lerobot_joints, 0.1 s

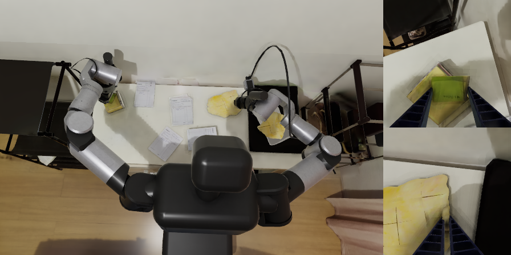R joints -53 -64 44 -109 -63 66 -45, 466 -184 17, 47 24 -85, 20 -97 -17, 9. L joints -89 77 -91 -69 94 74 2, 459 453 47, 9 25 -97, 95 -31 1, 57. Camera -40 56 1189, 30 0 -96, 3 -100 1
{"right_j1.pos": -52.7, "right_j2.pos": -64.4, "right_j3.pos": 43.5, "right_j4.pos": -109.1, "right_j5.pos": -63.0, "right_j6.pos": 65.6, "right_j7.pos": -45.2, "right_grip.pos": 9, "left_j1.pos": -89.3, "left_j2.pos": 76.5, "left_j3.pos": -90.6, "left_j4.pos": -68.8, "left_j5.pos": 94.5, "left_j6.pos": 74.3, "left_j7.pos": 2.4, "left_grip.pos": 55}

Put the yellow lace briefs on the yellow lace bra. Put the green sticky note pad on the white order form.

{"right_j1.pos": -52.7, "right_j2.pos": -64.3, "right_j3.pos": 43.5, "right_j4.pos": -108.5, "right_j5.pos": -63.9, "right_j6.pos": 65.4, "right_j7.pos": -45.7, "right_grip.pos": 0, "left_j1.pos": -89.3, "left_j2.pos": 76.5, "left_j3.pos": -90.6, "left_j4.pos": -68.7, "left_j5.pos": 94.5, "left_j6.pos": 74.3, "left_j7.pos": 2.6, "left_grip.pos": 48}
